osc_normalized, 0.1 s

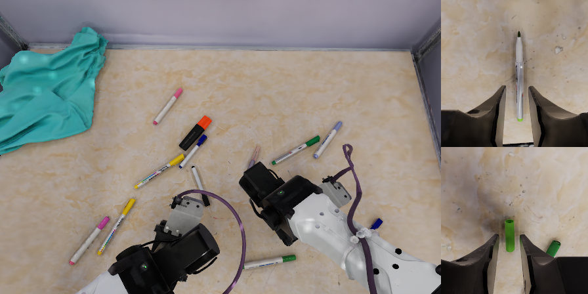R 254 -164 25, 13 -38 -91, -87 -49 8, 28. L 186 90 34, 38 -1 -92, -27 -96 -10, 25. Camera 163 -17 747, 36 1 -93, 1 -100 -1

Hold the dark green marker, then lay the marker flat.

[0.071, -0.013, 0.061, 0.003, -0.004, -0.010, 0.26, 0.014, -0.010, 0.031, 0.030, -0.011, -0.066, -0.11]
